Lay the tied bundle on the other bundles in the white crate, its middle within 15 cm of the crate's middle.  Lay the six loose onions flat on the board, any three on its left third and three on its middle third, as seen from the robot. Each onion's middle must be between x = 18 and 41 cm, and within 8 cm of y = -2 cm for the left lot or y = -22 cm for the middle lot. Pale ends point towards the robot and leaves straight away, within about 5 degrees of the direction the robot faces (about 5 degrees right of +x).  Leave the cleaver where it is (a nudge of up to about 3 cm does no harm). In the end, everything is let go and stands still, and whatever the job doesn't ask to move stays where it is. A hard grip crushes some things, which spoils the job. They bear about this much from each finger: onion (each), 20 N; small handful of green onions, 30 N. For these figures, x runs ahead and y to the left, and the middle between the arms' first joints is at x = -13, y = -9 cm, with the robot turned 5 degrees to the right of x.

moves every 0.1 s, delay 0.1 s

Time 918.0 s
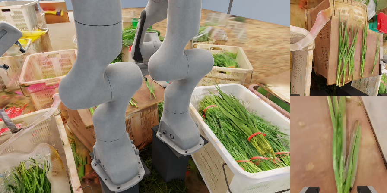C534 R508633500500600500598500521039e526491435 L373567418547582533567443547079e457486364

R504500505
R505500505
R504500504
R501500502
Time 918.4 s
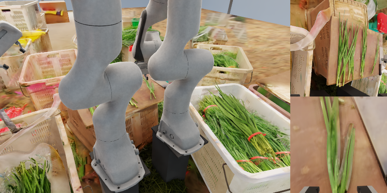C534 R511633502500600500598500519039e527491435 L373567418547582533567443547079e457486364

hold
hold
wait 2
R499515500500501500488
R500526500500501500488
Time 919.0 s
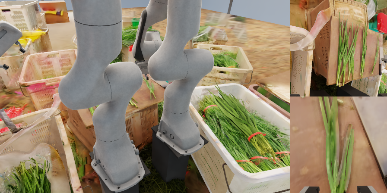C534 R511633502500600499598500519033e526492437 L373567418547582533567443547079e457486364

R500530501
R499521502501500500506
R499513502
R500512500
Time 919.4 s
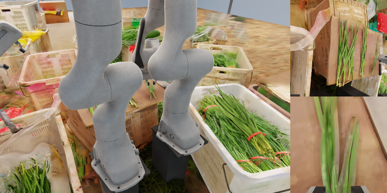C534 R511643502500600500598500518026e524497446 L373567418547582533567443547079e457486364

R500512500
R500509501
R500507501
R500507500
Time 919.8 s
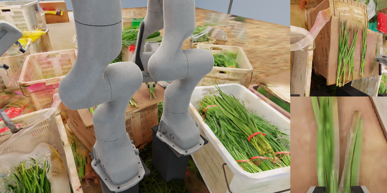C534 R511648502500600500598500518026e522500450 L373567418547582533567443547079e457486364

R500506500
R499505500
R500503501
R500503501
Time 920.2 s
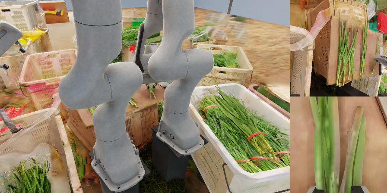C534 R511650502500600500598500518026e522501452 L373567418547582533567443547079e457486364

R500503501
hold
hold
hold
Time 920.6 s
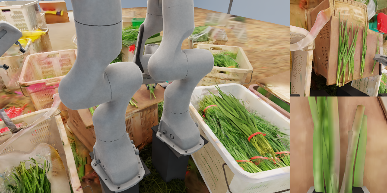C534 R511651502500600500598500518026e522502453 L373567418547582533567443547079e457486364

hold
R500500500500500501492
R500500500500500501492
hold
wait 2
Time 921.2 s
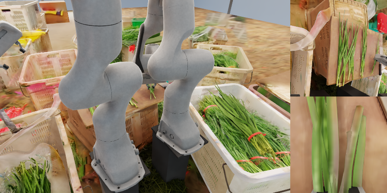C534 R511651502499600500598501518018e523502453 L373567418547582533567443547079e457486364

hold
R493478497
R487457495
R489462495
R498486496
R505508500
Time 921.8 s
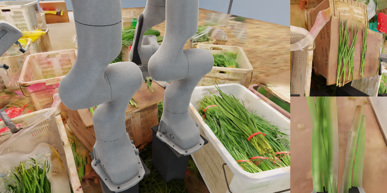C534 R506638501499600500598501519018e524494441 L373567418547582533567443547079e457486364

R503504502
R500495502
R500497500
hold
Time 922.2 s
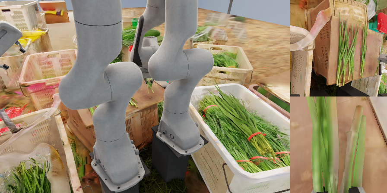C534 R507640501499600500598501518018e524495442 L373567418547582533567443547079e457486364

hold
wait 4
R486501496500496500500
R472502491500491500500
R465502488500490500500
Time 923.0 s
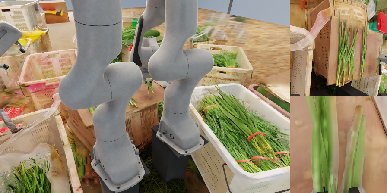C534 R504640500499600500597501523018e523495442 L373567418547582533567443547079e457486364

R468502489500491500500
R471502490500491499500
R470503490500492499500
R475508491500493500500
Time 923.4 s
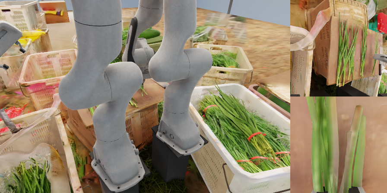C534 R490641495500600500593500537018e518496442 L373567418547582533567443547079e457486364

R484511495500495500500
R489513497500496500500
R489509497500497500500
R490506498500497500500
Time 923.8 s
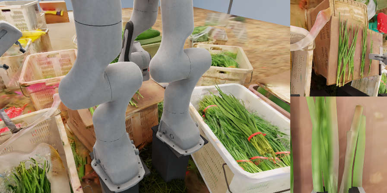C534 R484645493500600499590500543018e514498444 L373567418547582533567443547079e457486364

R494505499
R497506500
R498507500
R499507500
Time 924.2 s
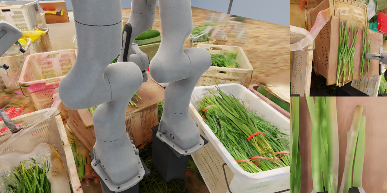C534 R481648492500600499589501545018e511500446 L373567418547582533567443547079e457486364

R500508500
R500505501
R500502501
hold
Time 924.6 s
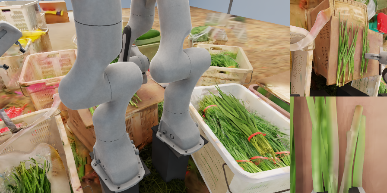C534 R480650492500600499589501545018e510502448 L373567418547582533567443547079e457486364

hold
hold
hold
hold
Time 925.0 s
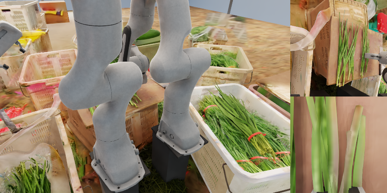C534 R480650492500600499589500545018e510502448 L373567418547582533567443547079e457486364

hold
R501500500500500500508
R500500500500500500508
R500500500500500500506
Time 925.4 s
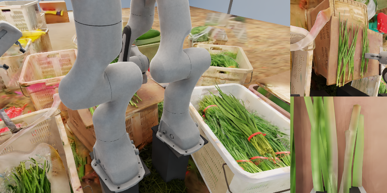C534 R480650492500600499589500545022e510502448 L373567418547582533567443547079e457486364

hold
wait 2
R500476499
R499452499
R494437492
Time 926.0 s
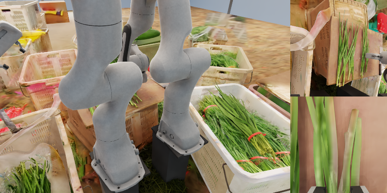C534 R480645492500600500589500545025e512499444 L373567418547582533567443547079e457486364

R490442486499499500500
R486451483499498500500
R485449484
R485447483500499500500
